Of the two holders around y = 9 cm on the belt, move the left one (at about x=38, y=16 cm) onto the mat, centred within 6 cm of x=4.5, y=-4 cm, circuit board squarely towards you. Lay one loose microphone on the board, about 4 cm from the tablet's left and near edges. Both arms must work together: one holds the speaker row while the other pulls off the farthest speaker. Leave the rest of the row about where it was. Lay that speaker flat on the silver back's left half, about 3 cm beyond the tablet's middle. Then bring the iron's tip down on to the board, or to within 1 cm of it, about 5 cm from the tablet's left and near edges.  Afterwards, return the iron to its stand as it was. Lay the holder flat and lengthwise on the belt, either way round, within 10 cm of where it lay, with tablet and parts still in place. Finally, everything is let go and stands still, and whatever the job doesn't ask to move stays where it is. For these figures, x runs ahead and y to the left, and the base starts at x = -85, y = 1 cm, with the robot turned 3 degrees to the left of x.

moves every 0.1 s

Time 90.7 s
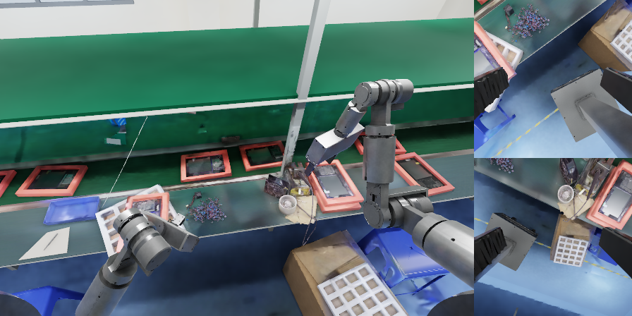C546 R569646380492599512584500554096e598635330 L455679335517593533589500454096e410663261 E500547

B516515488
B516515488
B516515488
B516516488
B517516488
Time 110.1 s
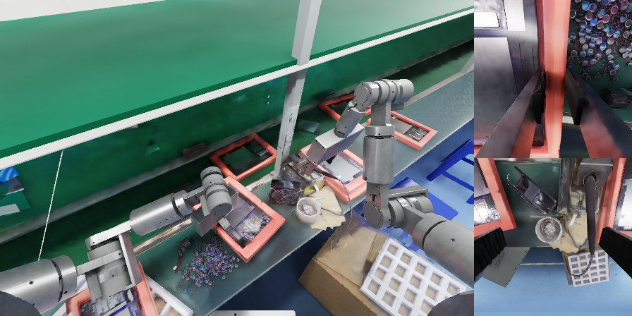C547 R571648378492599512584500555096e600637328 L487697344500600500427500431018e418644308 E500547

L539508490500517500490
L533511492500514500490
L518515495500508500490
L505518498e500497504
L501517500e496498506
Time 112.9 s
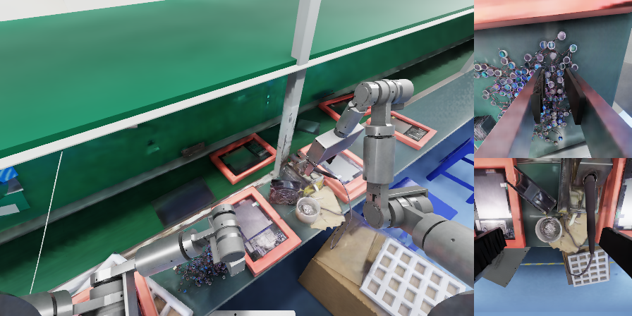C547 R571648378492599512584500555096e600637328 L493702318500600501555501416019e425652286 E500547

L496504474500457500500
L496504474499458500500
L497503480499468500500e497506484
L498502485500477500500e494505495
L498502495501488500500
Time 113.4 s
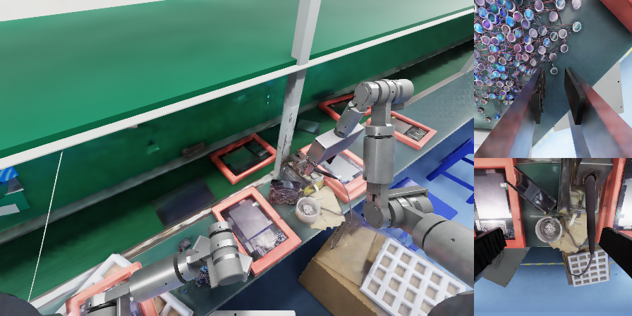C547 R571648378492599512584500555096e600637328 L492703309499600500592501462019e426656274 E500547

hold
hold
hold
L500508500500489500500
L500516500500479500500
L500516498499483500500
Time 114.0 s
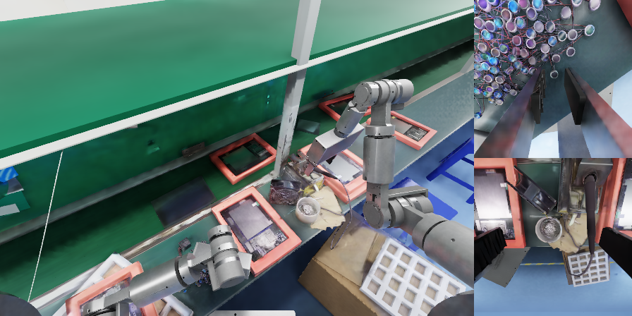C547 R571648378492599512584500555096e600637328 L492708308499600500598501482019e425657272 E500547

L499513498499489500500e491503507
L499509500500494500500e489503514
L499507502
L500504500
hold
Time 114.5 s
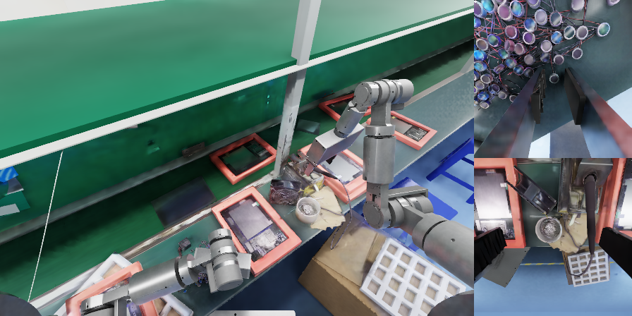C547 R571648378492599512584500555096e600637328 L492711308500600500599500490019e423658274 E500547

L500500500500500500488
L500500500500500500488
hold
hold
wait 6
L500489500
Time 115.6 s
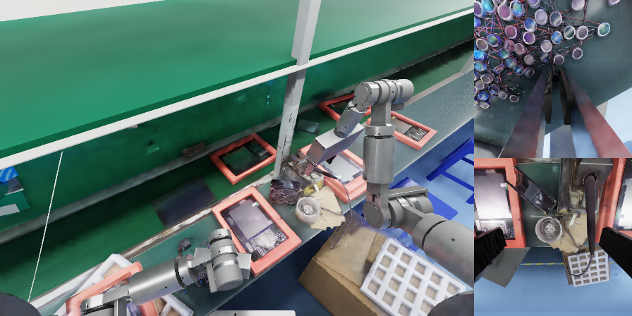C547 R571648378492599512584500555096e600637328 L491710308499600500599501490008e423657275 E500547

L500478500
L510477508502503499500
L519479515503507498500e509487528
L529488524505510498500e510482536
L536497533508512498500
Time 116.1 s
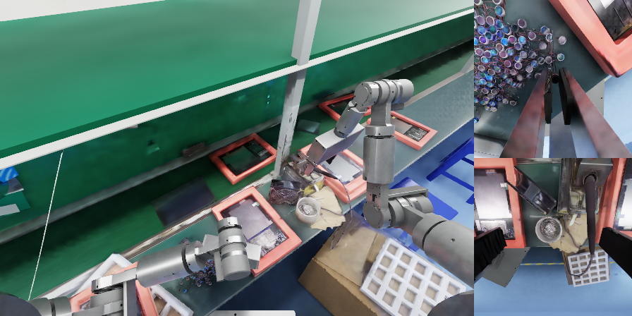C547 R571648378492599512584500555096e600637328 L501702316502600506598499478008e428651285 E500547

L537499532507513498500
L536499532507512499500
L536499530507512499500e517473525
L534500528506512498500e515473524
L519506520504507499500
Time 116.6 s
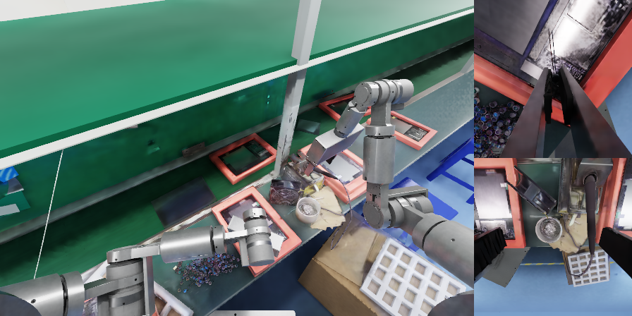C547 R571648378492599512584500555096e600637328 L520702331508598516590500457008e437639296 E500547

L508514508
L502513502
L500510500e496499507
L500505499e496498508
L499501502
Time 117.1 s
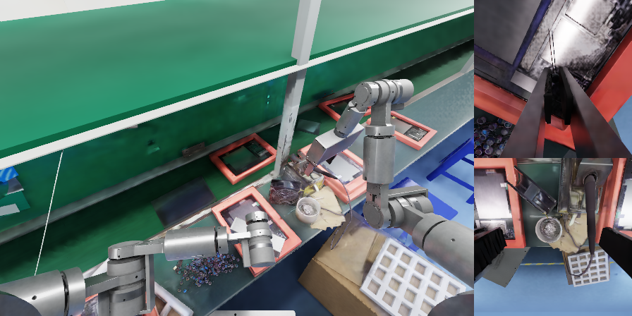C547 R571648378492599512584500555096e600637328 L521707332508598517590500456008e437637298 E500547

hold
hold
L500500500501500500509
L500500500501500500509
hold
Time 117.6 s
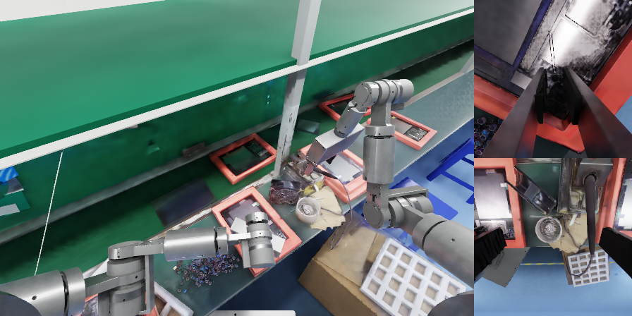C547 R571648378492599512584500555096e600637328 L521707333508598517590500456016e437637298 E500547

hold
hold
hold
R488506495501500501460 L499488500
R477511490503500502460 L498477501
R463518483505499503479 L479479507493490501533
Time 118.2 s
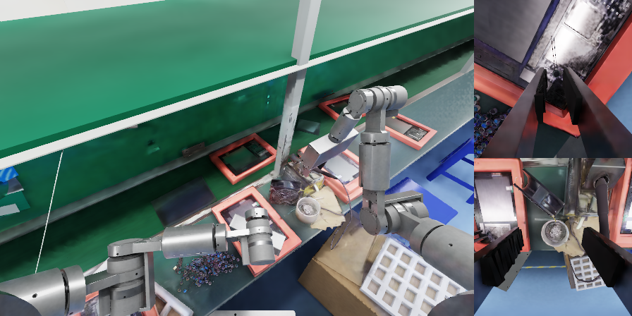C547 R564651375490598515584500555057e597640323 L518701333507599515591500459028e436637300 E500547

R452523478506498505490 L459485513487480502533e480499525
R445526474507498505500 L451490517485477502509e473502528
R443527473507498505500 L447492519485476503500
R442527472507498506500 L445493517484475502500
R444527472507498506500 L446495515484475501500
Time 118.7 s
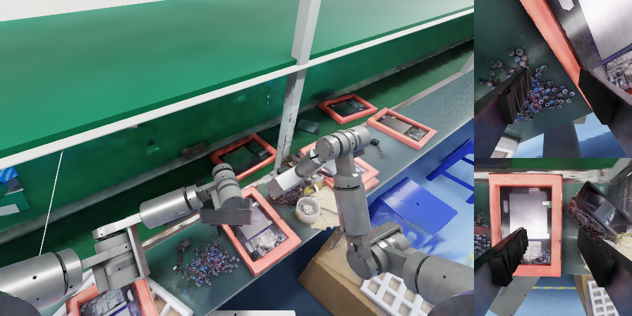C547 R535664362479593529582501557051e586653300 L491696340502599487600498503049e421640311 E500547

R445527472507498505500 L445497510484476499500
R444527472507498505500 L443498506484478497500
R443527472507498505500 L442500504485478495500
R443527472508498505500 L442500503485478494500
R445527471507498505500 L448504502486480496500
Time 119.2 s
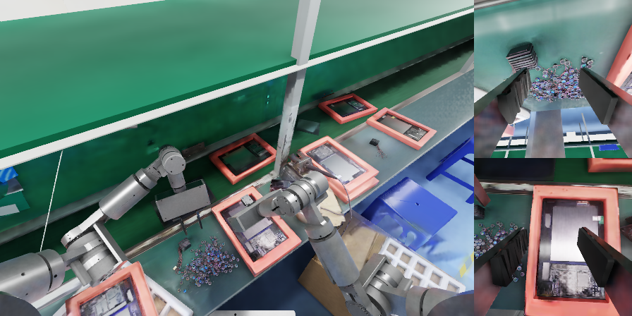C547 R504678348468585542580500560051e580660277 L460695343520591463589498545049e397650312 E500547

R444527471507498505500 L454507503488481496500
R444527472507498505500e497504478 L471515502494485498500
R444527473507497505500e496501485 L486521502499488500500
R451525478505498503500 L494513500500494500500
R458523481502499502500 L498504499
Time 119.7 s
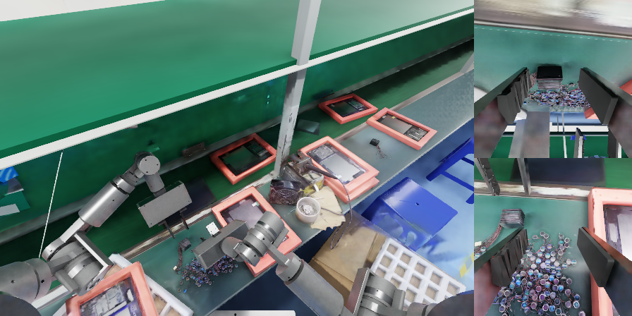C547 R475692335460577550578500562050e576660267 L449702343531587461578500563049e386656307 E500547

R462521485
R464520487e482489507
R471515491e486490512
R479511495
R489505497
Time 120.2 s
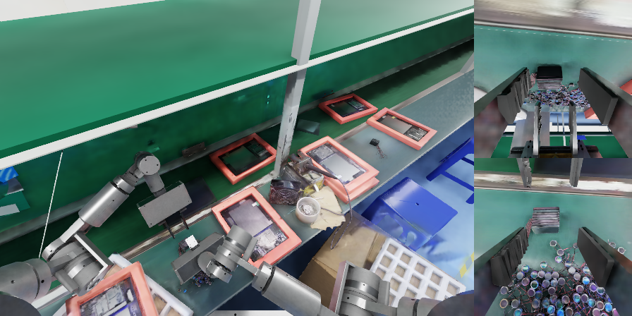C547 R461701330459576550578500562050e568655268 L449702343531587461578500563049e386656306 E500547

R497501498
hold
hold
R495503501501499500500 L497505499499499500500
R491506502502498501500 L494510497499498500500
R492507504 L498512495
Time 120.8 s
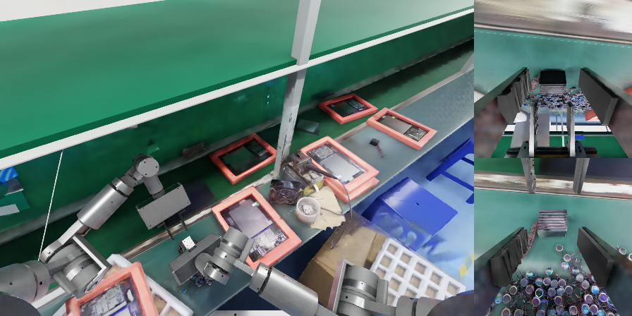C547 R458703330458575551577500564050e567654269 L448704343532587461577500564049e385657305 E500547

R494509506e498496515 L502512495
R494510507e498496517 L504511495
R495509508 L504511494
R495509506 L502506496
R495508506
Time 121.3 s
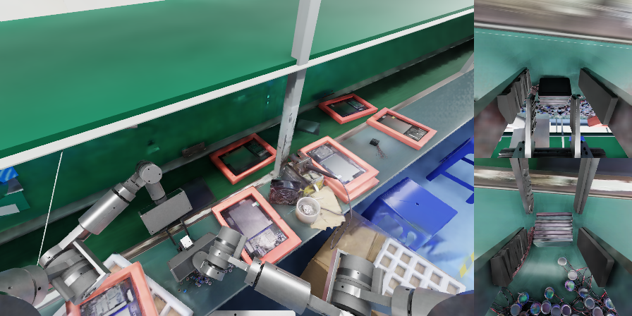C547 R454708334458575551577500564050e565652274 L449709340532587461577500564049e385658303 E500547

R498504504
Re500499506
R500500500500500500460e501500505
R500500501500500500460
R500500500500500500463
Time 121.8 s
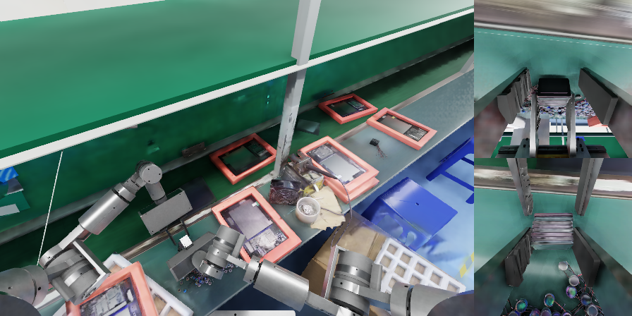C547 R454708334458575551577500564038e565651276 L450709340532587461577500564049e385658303 E500547

R500500500500500500463
R500501500500500500463
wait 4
L500499499
L501498498500502500500
hold
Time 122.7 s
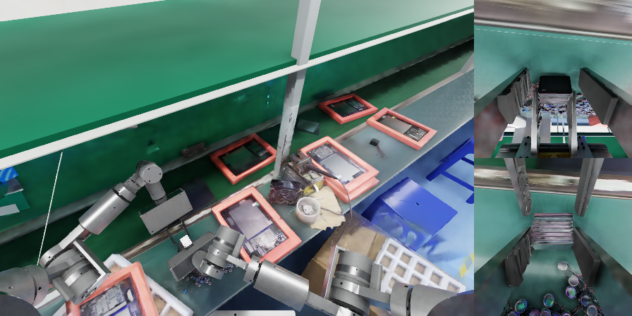C547 R454708334458575551577500564038e565651276 L450708340531587461578501563049e385658303 E500547

hold
L500500499500500500460
L500500499500500500460
L499501500500500500477
L499501500500500500489
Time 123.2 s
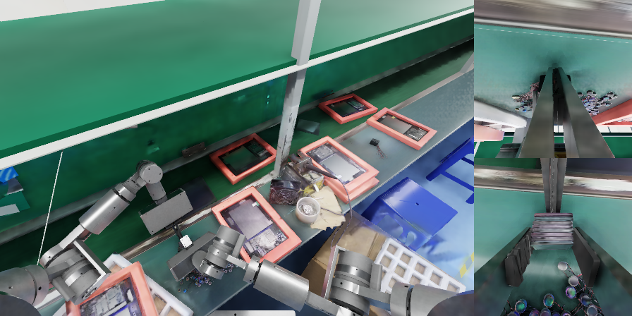C547 R454708334458575551577500564038e565651276 L450708340531587461578501563000e385658303 E500547

hold
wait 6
L500500500500500500540
L500500500500500500540
L500500500500500500525
L500500500500500500506
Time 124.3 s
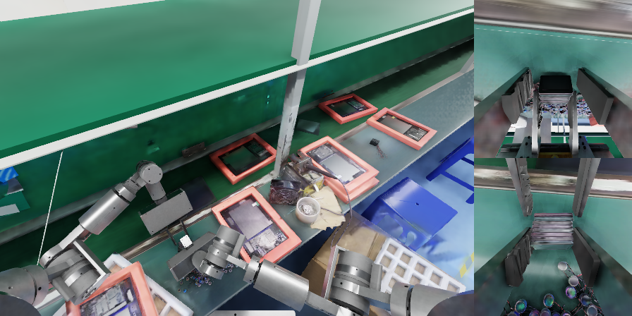C547 R454708334458575551577500564038e565651276 L450708340531587461578500563046e385658303 E500547

hold
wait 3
L502501499
L504503497
L503502498
hold
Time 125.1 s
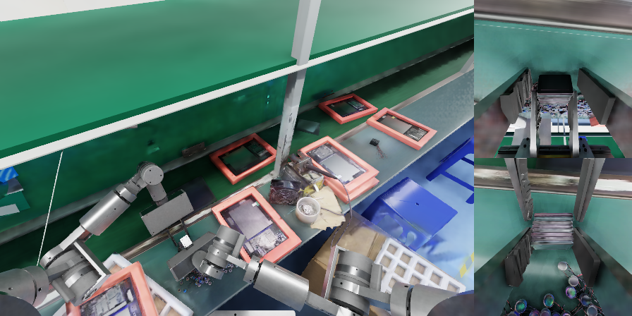C547 R454708334458575551577500564038e565651276 L450709339531587461578500562047e386658302 E500547

L501500500501499500460
L501500500501499500460
L500501499500500500467
L500500500500500500467
L500500500500500500467
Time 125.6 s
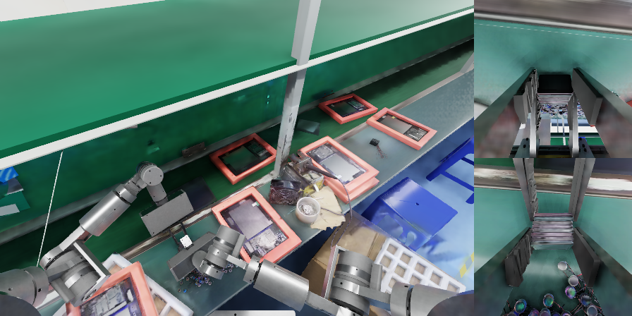C547 R454709334458575551577500564038e565651276 L451709339531587461578500563035e385658302 E500547

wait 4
L499500502
L497500504
L496500505
L495499506
L493497509
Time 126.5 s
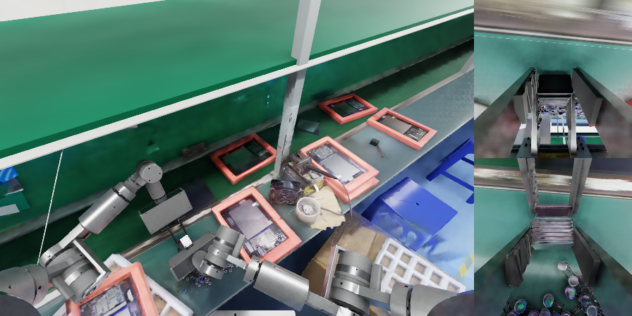C547 R454709334458575551577500564038e565651276 L449709341531587461578500563035e385658303 E500547

L491495511
L495497507
L498499502
L499500500
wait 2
R500500500500500500514
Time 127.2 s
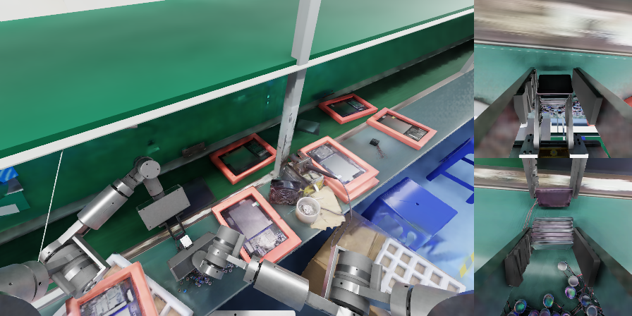C547 R454709334458575551577500564038e565651276 L447707344531587461578500563035e384657305 E500547

R500500500500500500513
R500500500500500500507
hold
hold
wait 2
R505491494
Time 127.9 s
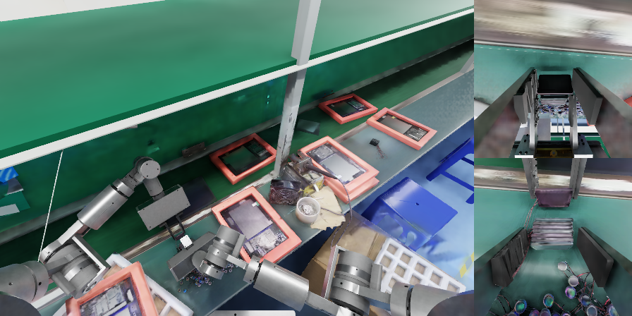C547 R455707334458575551577500564050e566652276 L447707344531587461578500563035e384657305 E500547

R509483488
R521477491498500499500
R532473496497500497500
R545474510495501496500e523510518 L502497501503500502490
R553475522493501495500e524507529 L504493501506500504490
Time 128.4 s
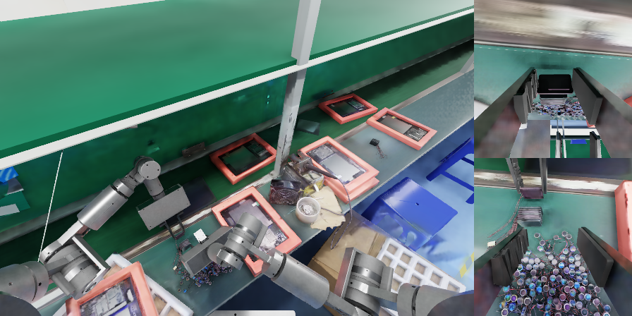C547 R468696332461579547577500564050e573657277 L447707344530588463578500563035e384657305 E500547

R556474528493501494500 L508487501510500508490
R556474526492501494500 L510482502514500511490
R556475526493501494500 L514481503516501511490
R556474527493501495500 L516482503516502511490
R557474526492501495500 L525488504518508509490
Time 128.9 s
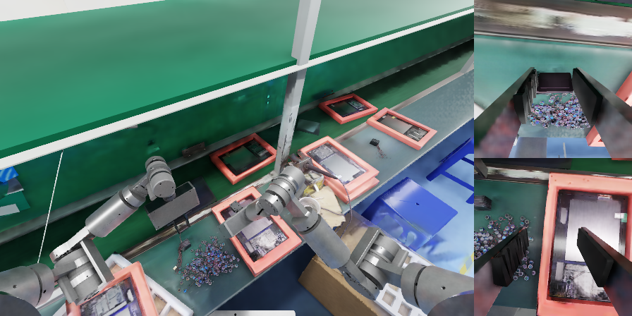C547 R499682345472590534578500563050e583657293 L452698346511598487578499562035e392656305 E500547

R557474527493502494500 L533494506520513506490
R556474527493502494500 L536498506520515505490
R556473526493501494500 L538500506520516505490
R557473526493501494500 L538500507520516504490
R555474526493501495500 L537501507519516504490
